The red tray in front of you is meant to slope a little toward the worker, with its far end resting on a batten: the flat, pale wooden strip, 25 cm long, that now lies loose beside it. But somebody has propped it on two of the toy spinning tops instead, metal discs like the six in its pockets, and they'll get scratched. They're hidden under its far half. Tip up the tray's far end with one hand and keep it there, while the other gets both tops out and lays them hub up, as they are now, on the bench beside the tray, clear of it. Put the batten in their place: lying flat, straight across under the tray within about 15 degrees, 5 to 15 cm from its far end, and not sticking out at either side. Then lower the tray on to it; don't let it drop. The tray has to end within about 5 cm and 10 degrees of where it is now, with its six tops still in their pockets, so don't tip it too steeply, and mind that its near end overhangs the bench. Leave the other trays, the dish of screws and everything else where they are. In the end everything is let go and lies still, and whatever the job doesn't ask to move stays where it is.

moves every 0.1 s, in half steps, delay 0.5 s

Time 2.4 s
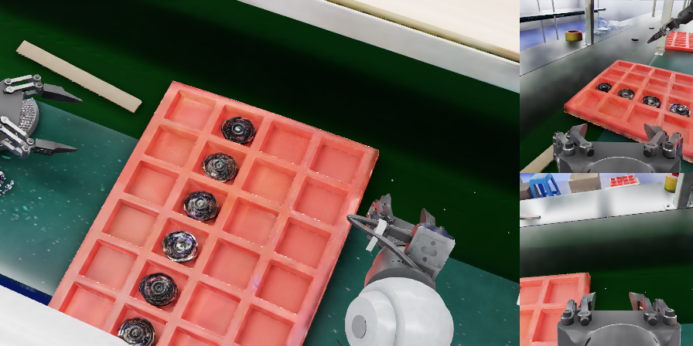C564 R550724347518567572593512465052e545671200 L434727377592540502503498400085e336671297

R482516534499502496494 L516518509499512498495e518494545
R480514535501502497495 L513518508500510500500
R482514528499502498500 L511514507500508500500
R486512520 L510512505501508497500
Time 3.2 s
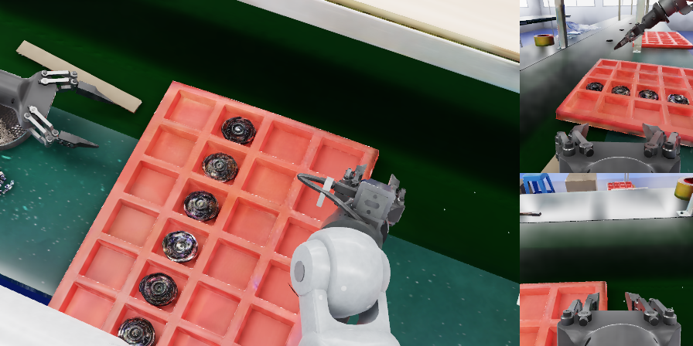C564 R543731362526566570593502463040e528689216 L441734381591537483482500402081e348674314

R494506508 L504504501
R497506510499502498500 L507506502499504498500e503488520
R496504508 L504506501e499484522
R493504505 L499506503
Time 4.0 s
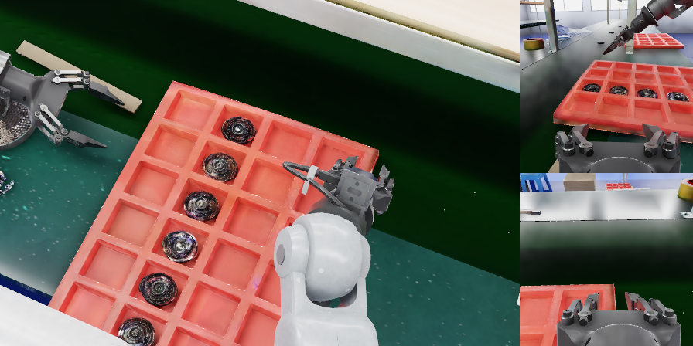C564 R541734367529565570593500462040e519693221 L444736382591535477475501403081e352673321

R504516511
R510530522498500501500
R511538524
R508534523
R504532511498500501494
R499530504498500501494
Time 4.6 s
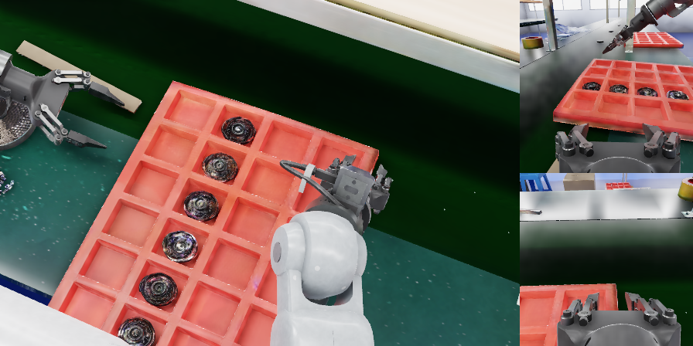C564 R540734368529565570593500462040e518694222 L444737382591535477475501403081e351672323

R499516503500500500462
R498506501501500502465
R500500500503500501476
R502500499502500499482
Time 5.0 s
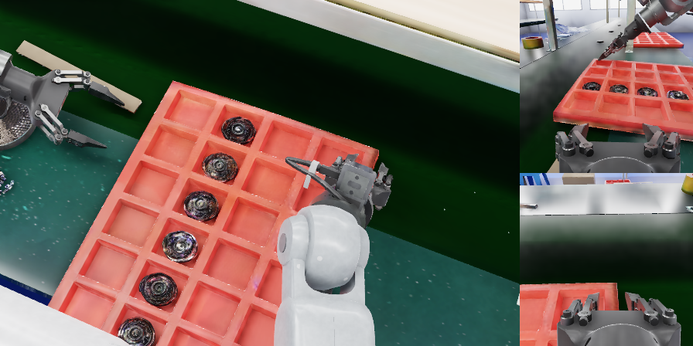C564 R542741371529566569593500462039e517695226 L444737382591535477475501403081e351672323

R502500499500500500482e491502499
R502498499500500500482e492502501
R502488499504500499490
R501478497506500498490
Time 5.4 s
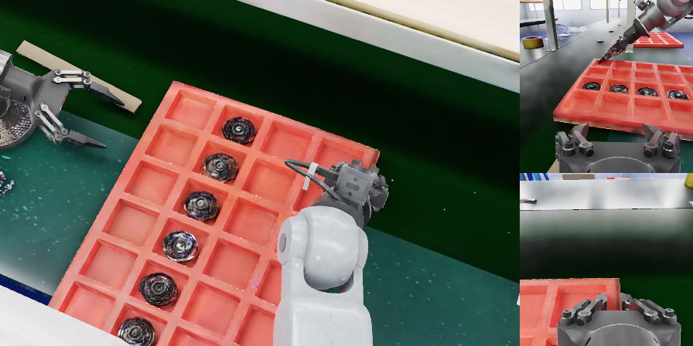C564 R542744372528567569593500462019e516695226 L444737382591535477475501403081e351672323

R499464496509500497490
R499454496513500493490e474500475
R497444492516500492490e470500468
R496440489517500494490
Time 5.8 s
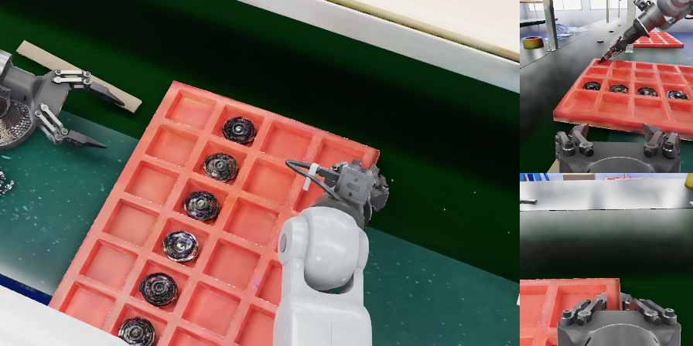C564 R542744372528566569593500462019e515695226 L444737382591535477475501403081e351672323

R492434484519500493490
R491428482521500493490e473492454
R490426478520500491490e466492453
R491428474521500493490
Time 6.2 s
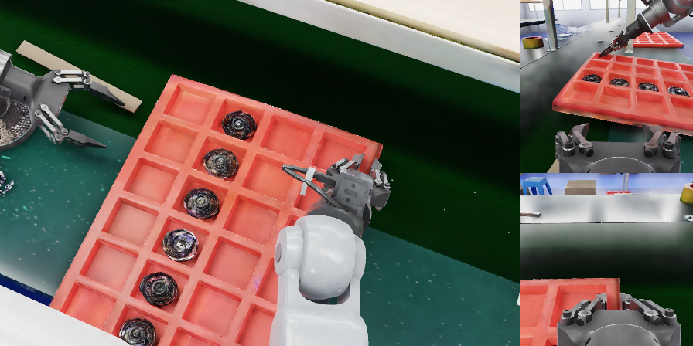C564 R542737371530560574593499463019e514695222 L444737382591535477475501403081e351672323

R487428471521500493490
R487428469520500491490e467484448
R486432467520500491490e459482449
R487436464521500493490
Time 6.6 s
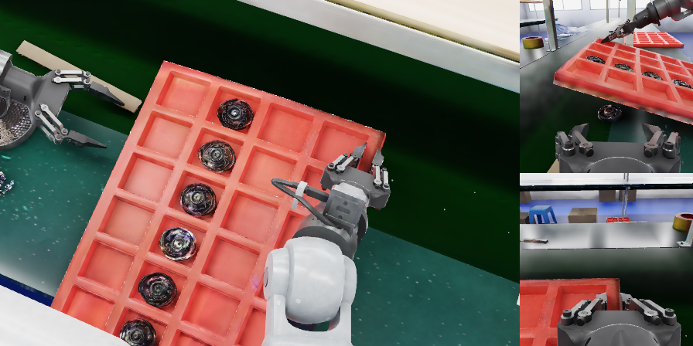C564 R541723369533548581593499462019e510693214 L444737382591535477475501403081e351672323

R487444462519500493490
R485448465516500492490
R487456469514500493490e471480461
R487460471513500493490e473480465
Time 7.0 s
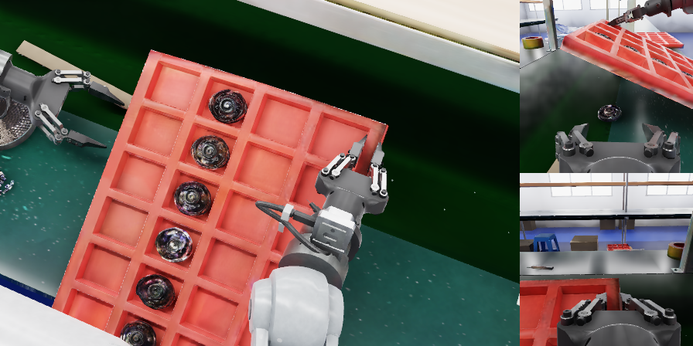C564 R538709363536533587593499462019e505690204 L444737382591535477475501403081e351672323

R493470475509500497490
R495474480508500497490
R499482490
R499490496
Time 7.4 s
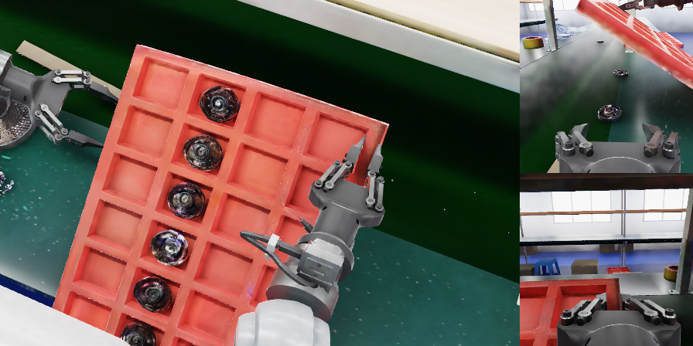C564 R536697357537519591593500462019e501686195 L444737382591535477475501403081e351672323

R500494500
R502494499
R502494499
R502494499
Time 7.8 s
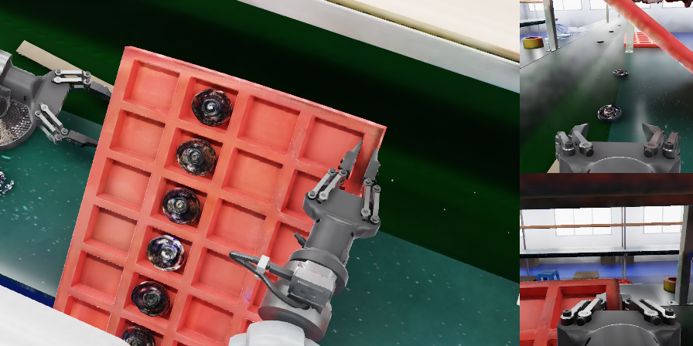C564 R534692353537513592593500462019e498683190 L444737382591535477475501403081e351672323

R502494499
hold
hold
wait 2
L518506498
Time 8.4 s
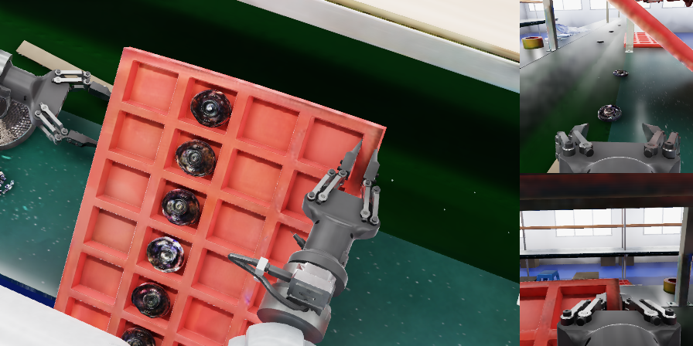C564 R534691352537512592593500462019e498683190 L444737382591535477475501403081e351672323

L537514496501502502500
L559522488501504504500
L564524488
L557520488500504500500
L532512495e514498516
L525510498e510494516
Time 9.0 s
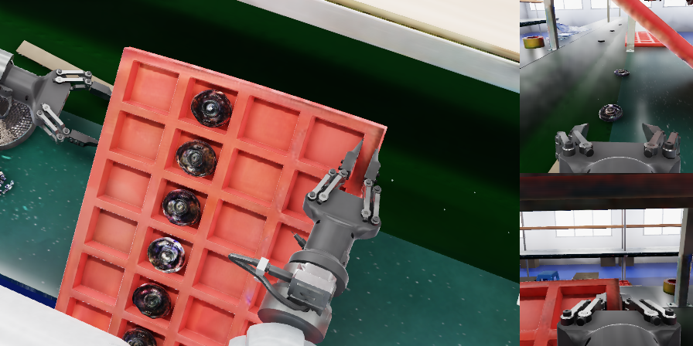C564 R534691352537512592593500462019e498683190 L446738382591536477475501403081e352672323

L524514496499502504500
L529512492
L528508494
L520508497
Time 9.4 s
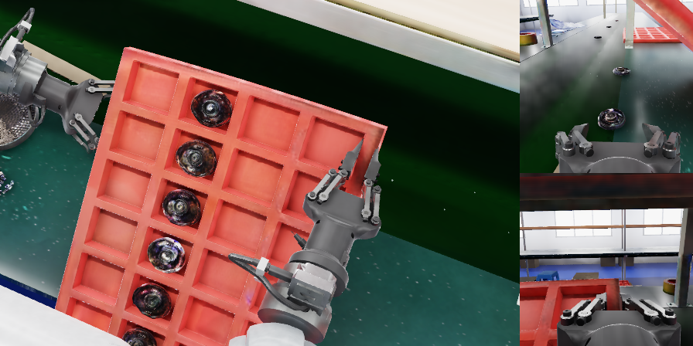C564 R534691352537512592593500462019e498683190 L457742380590537476473501404081e358675325

L518506496
L516504497
L513506495
L514506497
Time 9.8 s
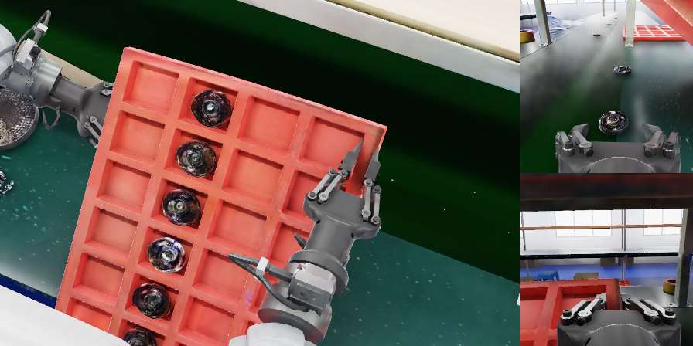C564 R534691352537512592593500462019e498683190 L461744380589538475473501404081e360675327

L514506497501502502500
L512504498e503496509
L508500497
hold
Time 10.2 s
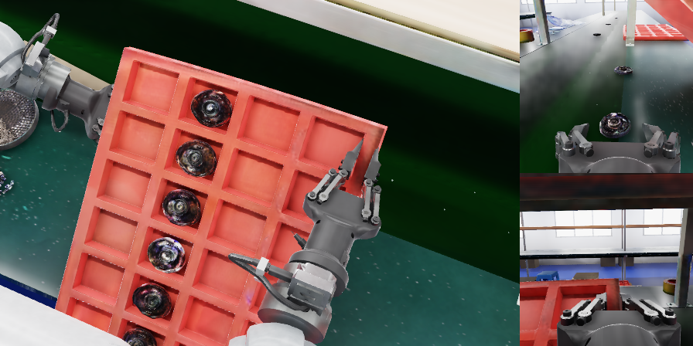C564 R534691352537512592593500462019e498683190 L464745380589538475473501404081e362675327

hold
hold
hold
L506502498
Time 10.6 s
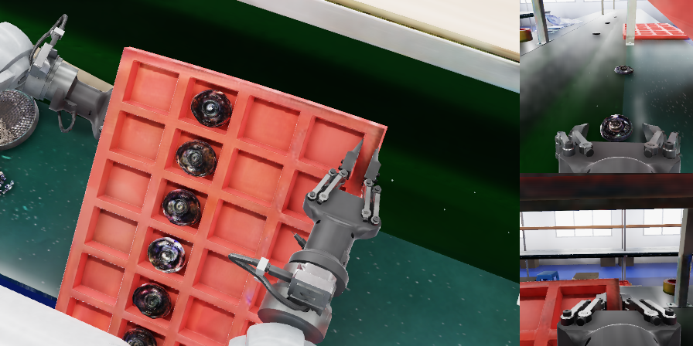C564 R534691352537512592593500462019e498683190 L466746379588539474472501404081e364675328

L509506497
L511508496
L508504497
L508504497
L510506499
L511506496
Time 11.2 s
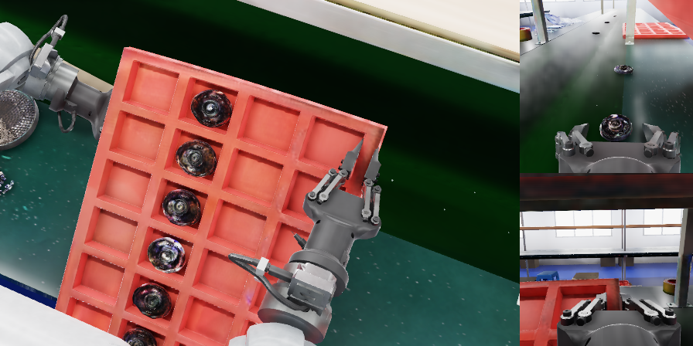C564 R534691352537512592593500462019e498683190 L466746379588539474472501404081e364675329

L508504497
L508504497
L511506496
L511506496
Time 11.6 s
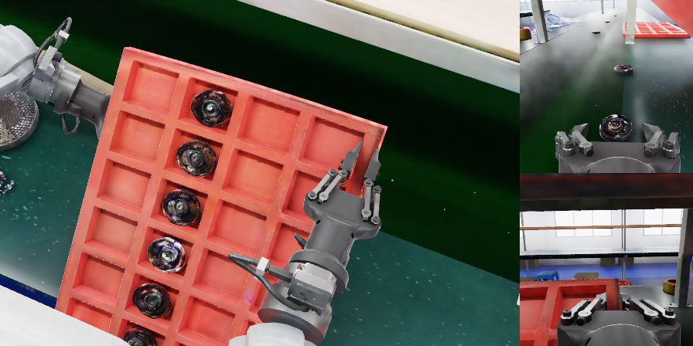C564 R534691352537512592593500462019e498683190 L468747379588539474472501404081e364675329

L508504497
L506506500
L508510499
L506506498
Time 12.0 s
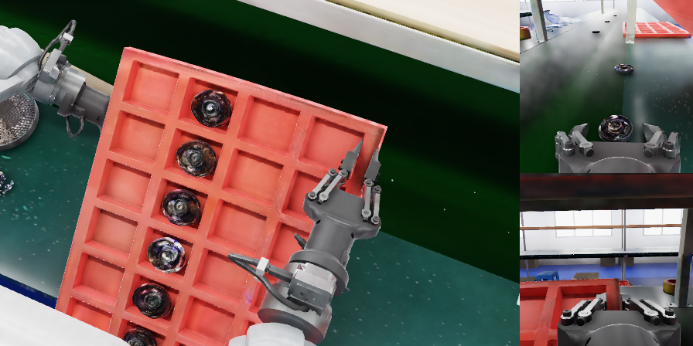C564 R534691352537512592593500462019e498683190 L469748378588539474472501404081e366676329

L502506499
L502506499
L502508499
L502508499
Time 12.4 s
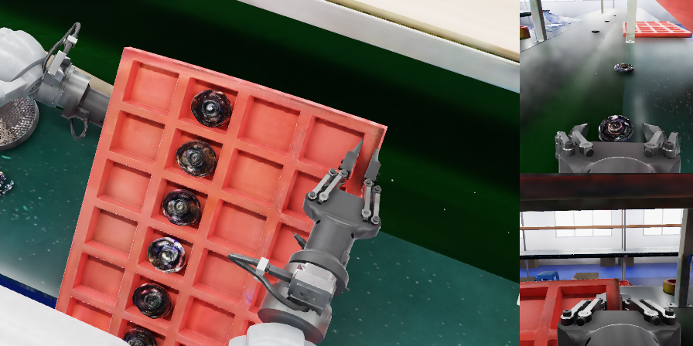C564 R534691352537512592593500462019e498683190 L471749378588539474472501404081e367676329

L499512498
L500500500
L500500500500500500500
hold
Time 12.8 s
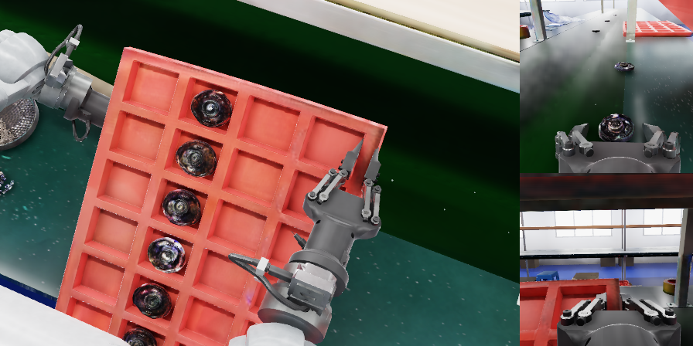C564 R534691352537512592593500462019e498683190 L471750378589539474472501404081e368677329

hold
hold
hold
L499500496498500501490
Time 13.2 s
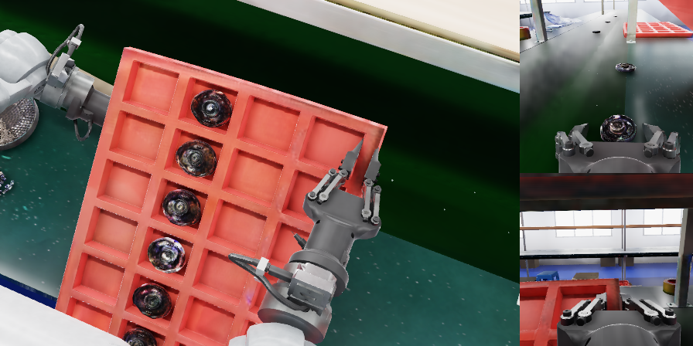C564 R534691352537512592593500462019e498683190 L472750378589538474472501404081e368677329

L497498492499500503490
L498498494499500503460
L499498496500500500460
L499500498500500500460
L499500498500500500460
